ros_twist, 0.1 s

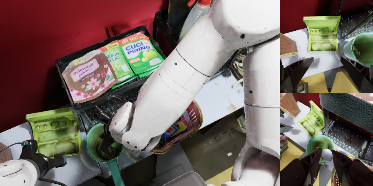R 296 14 223, 36 25 -90, 57 -82 0, 27. L 305 236 180, 33 -9 -94, -26 -96 0, 89. Camera 102 -2 907, 36 -17 -92, -42 -91 0

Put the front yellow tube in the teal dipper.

right_twist: {linear: {x: 0.013, y: 0.075, z: -0.015}, angular: {x: 0.06, y: -0.10, z: 0.03}}
right_gripper: {position: 0.000}
left_twist: {linear: {x: 0.000, y: 0.000, z: 0.000}, angular: {x: 0.00, y: 0.00, z: 0.00}}
left_gripper: {position: 0.090}
